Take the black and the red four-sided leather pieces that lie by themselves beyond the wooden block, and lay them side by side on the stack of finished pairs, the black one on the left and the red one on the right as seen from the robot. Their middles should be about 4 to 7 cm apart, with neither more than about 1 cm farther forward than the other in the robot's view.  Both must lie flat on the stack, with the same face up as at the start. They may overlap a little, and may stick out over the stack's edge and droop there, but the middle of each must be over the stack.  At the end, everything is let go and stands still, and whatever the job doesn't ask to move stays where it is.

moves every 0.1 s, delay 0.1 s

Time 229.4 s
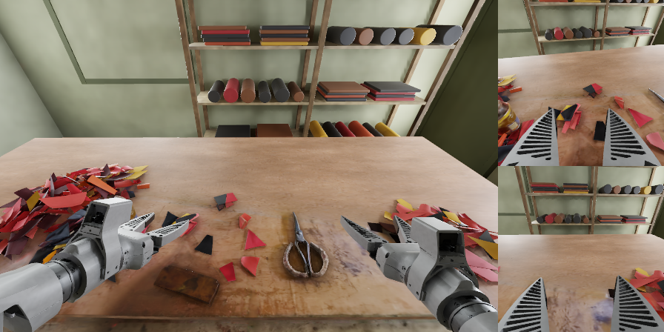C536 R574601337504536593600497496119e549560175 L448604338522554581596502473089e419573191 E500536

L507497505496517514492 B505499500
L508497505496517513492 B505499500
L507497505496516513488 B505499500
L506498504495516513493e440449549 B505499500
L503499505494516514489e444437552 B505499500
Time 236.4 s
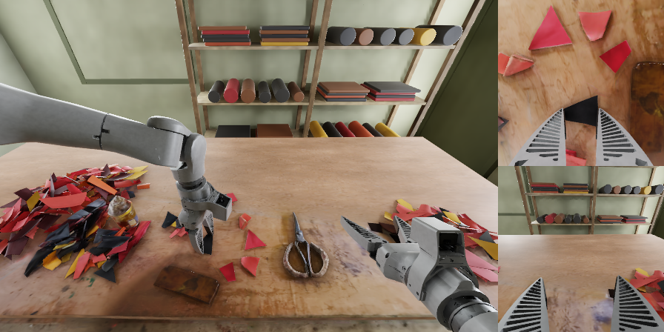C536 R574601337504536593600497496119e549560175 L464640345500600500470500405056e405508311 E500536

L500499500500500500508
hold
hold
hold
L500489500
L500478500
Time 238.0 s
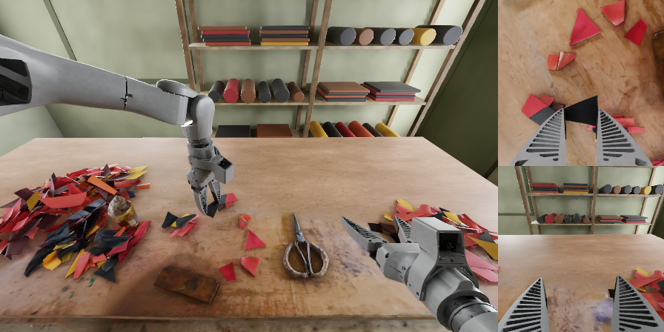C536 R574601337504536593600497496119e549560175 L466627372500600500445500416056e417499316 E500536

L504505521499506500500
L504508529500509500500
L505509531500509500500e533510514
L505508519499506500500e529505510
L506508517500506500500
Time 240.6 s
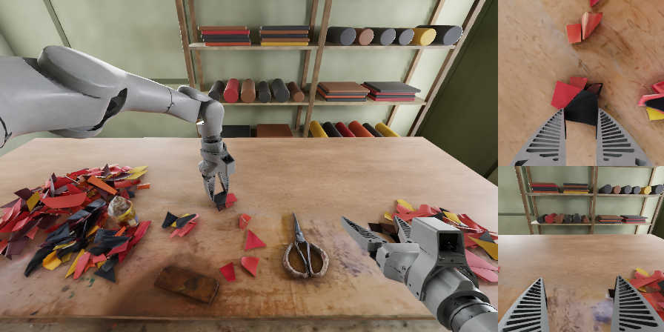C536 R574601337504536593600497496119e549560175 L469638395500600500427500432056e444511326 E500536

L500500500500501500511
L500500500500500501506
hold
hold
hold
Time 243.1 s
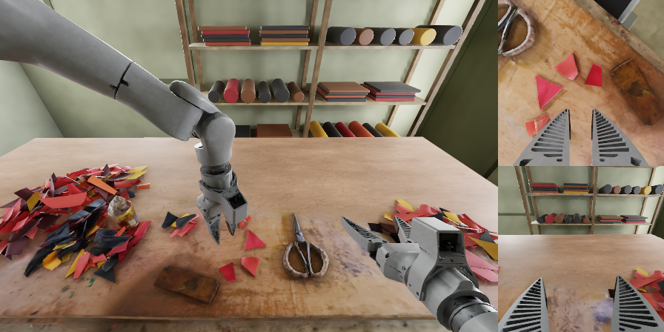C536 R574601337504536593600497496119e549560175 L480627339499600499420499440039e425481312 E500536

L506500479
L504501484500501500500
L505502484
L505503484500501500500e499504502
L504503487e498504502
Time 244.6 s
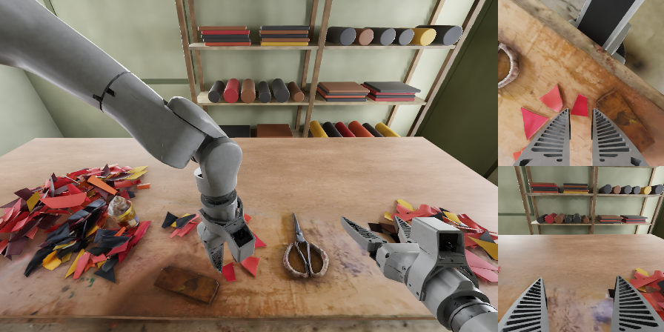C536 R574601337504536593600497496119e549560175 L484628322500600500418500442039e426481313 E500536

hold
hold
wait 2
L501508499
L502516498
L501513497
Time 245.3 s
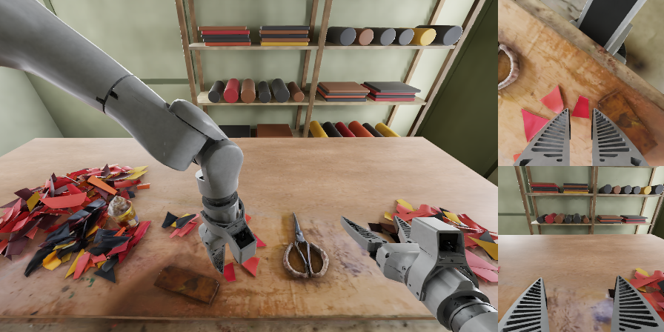C536 R574601337504536593600497496119e549560175 L485630321500600500419500442039e427482313 E500536

L500511498
L500512500
L499513500
L499509500
L499507500
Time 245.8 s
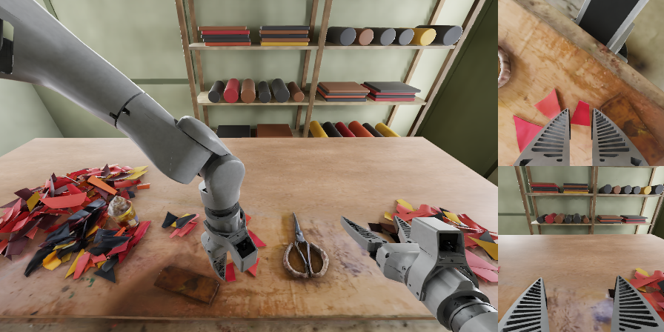C536 R574601337504536593600497496119e549560175 L485636321500600500419500442039e429487316 E500536

L499507501
L499507501
L499507501
L499506501
L499505500
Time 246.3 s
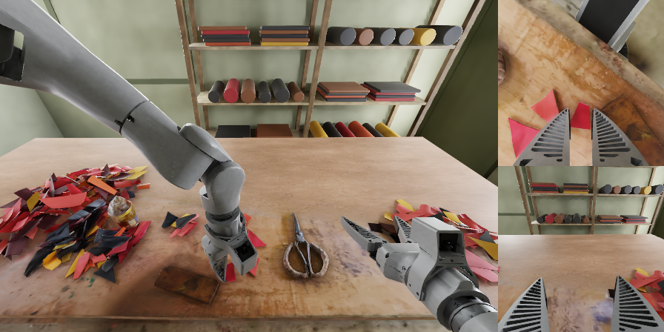C536 R574601337504536593600497496119e549560175 L485639321500600499419500442039e430489318 E500536

L499504500
L499503501
hold
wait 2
L500501501500501501495
L500501501500501501495
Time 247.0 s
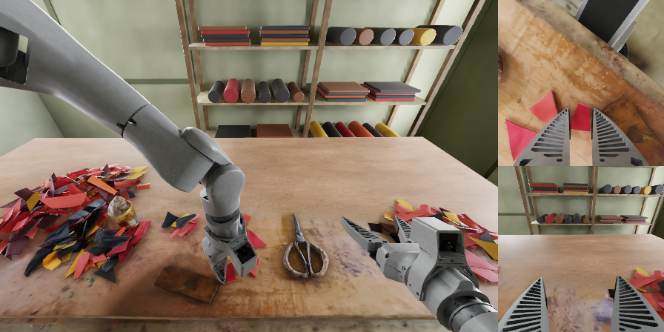C536 R574601337504536593600497496119e549560175 L485640321500600499418500442038e430490318 E500536

L499501501500500500495
L498501500500500500495
L498501500500500500495
L498500500500500500495
L499499500500500500495
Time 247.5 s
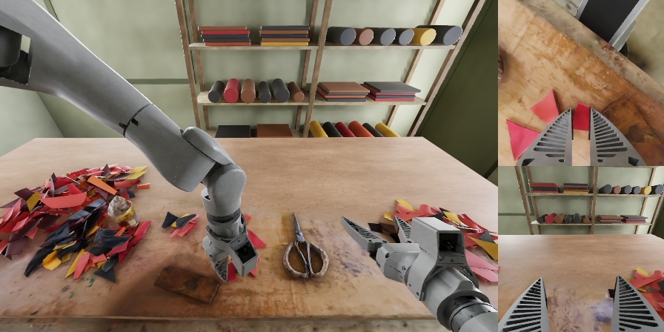C536 R574601337504536593600497496119e549560175 L486640321500600500418500442029e431490318 E500536

L499500500500500500495
L499500500500500500495
L499500500500500500508
hold
hold
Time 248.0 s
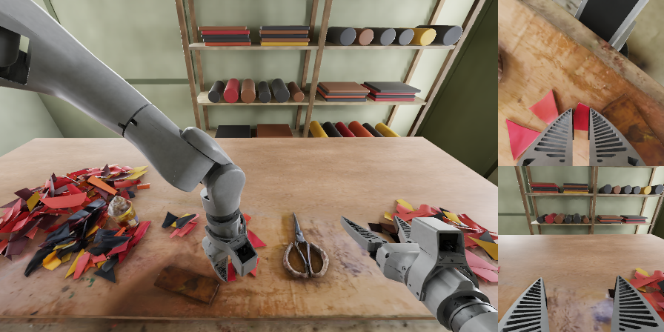C536 R574601337504536593600497496119e549560175 L485640321500600500419500442027e430489318 E500536

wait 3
L500489500
L500478500
L500472517500494500500
L499472535500488500500
L499481543500487500500
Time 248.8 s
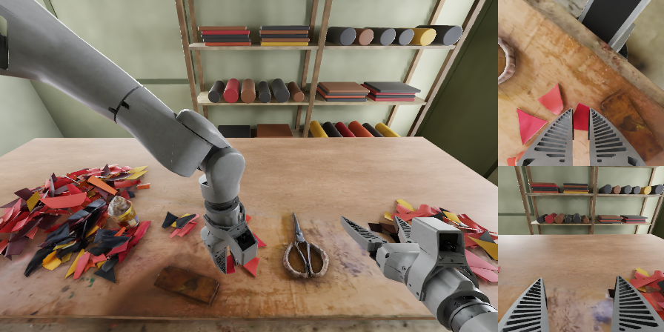C536 R574601337504536593600497496119e549560175 L485632325500600500422499438027e428485315 E500536

L499489539500489500500
L499494534499490500500
L499497533499490500500e498511505
L500499534499490500500e499513507
L498501533499490500500
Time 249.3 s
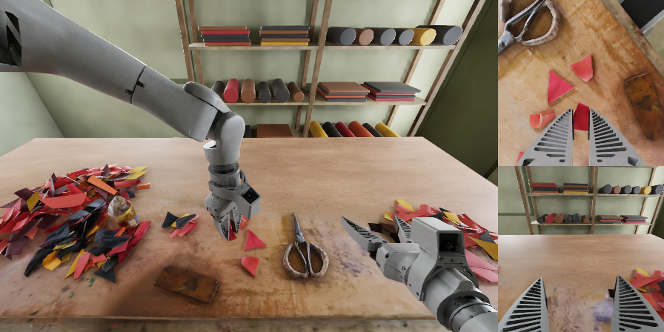C536 R574601337504536593600497496119e549560175 L484627345500600500435500424027e427486315 E500536

L498501534500490500500
L500501533499490500500
L500502533499490500500
L500504533499491500500
L500505532499491500500
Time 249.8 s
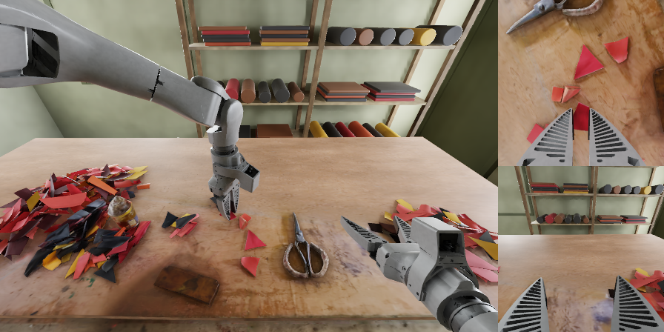C536 R574601337504536593600497496119e549560175 L483627363499600501449500414027e430491319 E500536

L501505531499491499500
L502507531499490499500
L501509531499490500500
L502510527499492500500
L503507517499495500500
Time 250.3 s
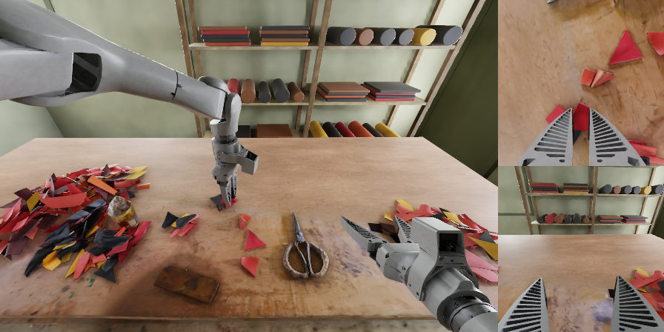C536 R574601337504536593600497496119e549560175 L482629381499600501465501406027e438498323 E500536

L503510511499495499500
L503511509499495499500
L503512508498496500500
L504510506498497500500
L504509504499498499500
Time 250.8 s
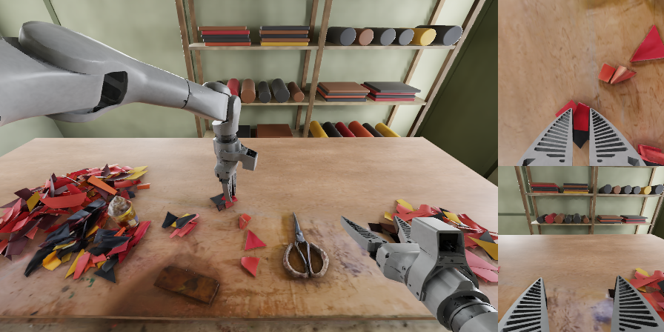C536 R574601337504536593600497496119e549560175 L481633388499600500473500404027e444504325 E500536

L503507503500498499500
L503505503
L504505503500498500500
L503505503e512503501
L503505503499498499500
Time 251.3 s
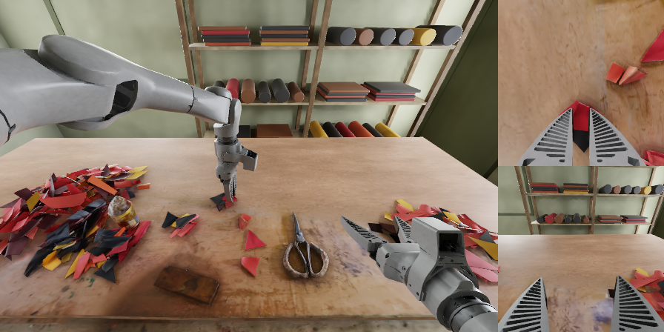C536 R574601337504536593600497496119e549560175 L481637390499600500476500403027e446507325 E500536

L504501505
L504501501
L504501498
L504501498
L504501497
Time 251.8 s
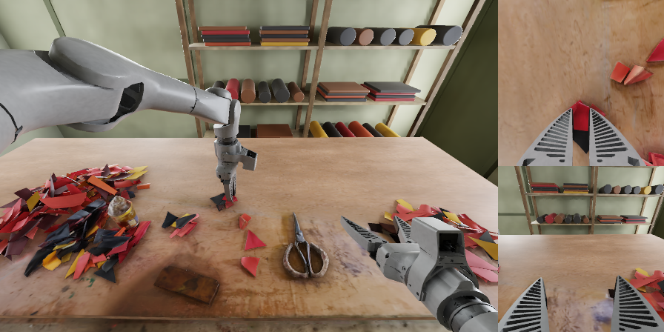C536 R574601337504536593600497496119e549560175 L482637392500600500478500403027e449508326 E500536

L502501498
hold
hold
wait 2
L500500500500500500514
L500500500500500500511
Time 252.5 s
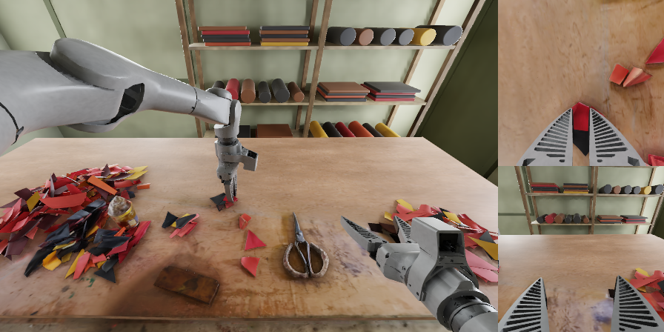C536 R574601337504536593600497496119e549560175 L482637391500600500478500403029e449508326 E500536

L500500500500500500506
hold
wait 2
L500492500
L500485500
L493465503500499500540
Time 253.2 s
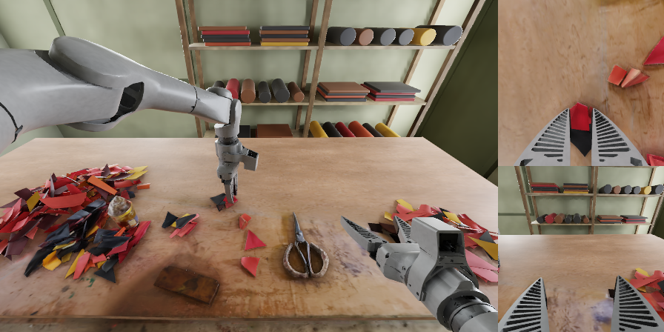C536 R574601337504536593600497496119e549560175 L483636391500600499477499403037e448507325 E500536

L486449505500499501540
L475443510501499501535
L468445511502499500517
L477467508501499500509
L489487505
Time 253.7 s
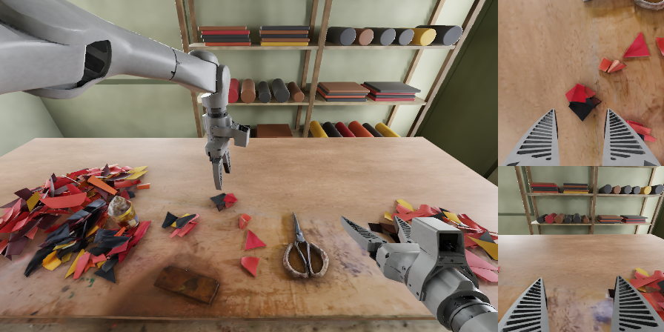C536 R574601337504536593600497496119e549560175 L474614393500600499478499402087e442495322 E500536

L496499502
L497500502
L497500502
L498500501
hold
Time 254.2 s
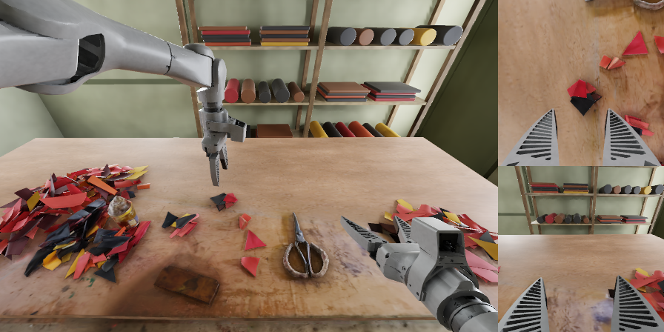C536 R574601337504536593600497496119e549560175 L473612393500600499478499402088e441494322 E500536

hold
hold
hold
hold
hold
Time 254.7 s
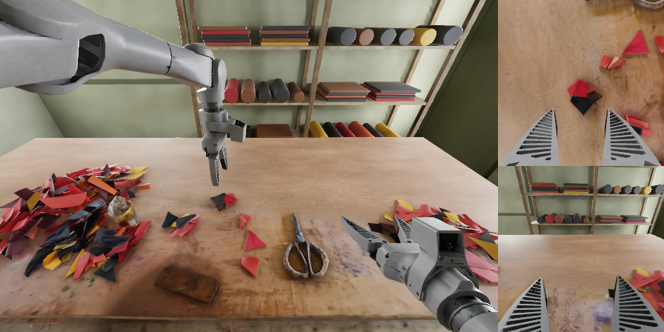C536 R574601337504536593600497496119e549560175 L473612393500600499478499402088e441494322 E500536

hold
hold
hold
hold
hold
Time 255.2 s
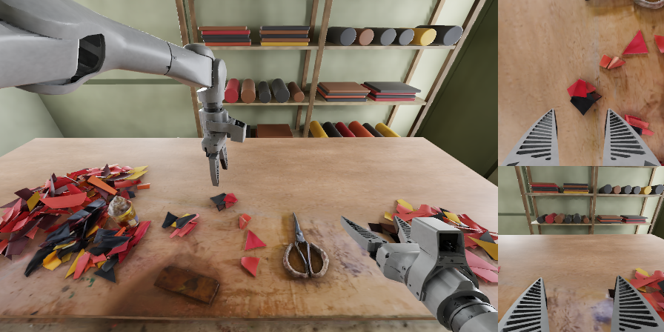C536 R574601337504536593600497496119e549560175 L473612393500600499478499402088e441494322 E500536

hold
hold
hold
hold
hold
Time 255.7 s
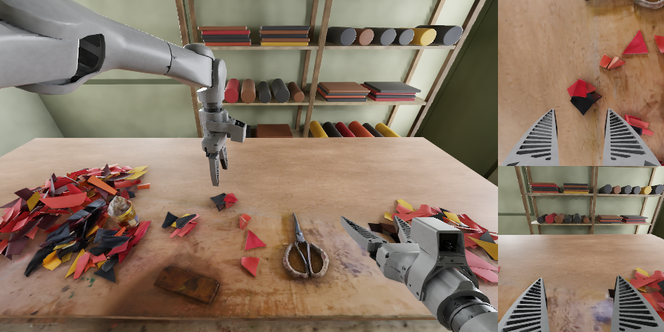C536 R574601337504536593600497496119e549560175 L473612393500600499478499402088e441494322 E500536

done
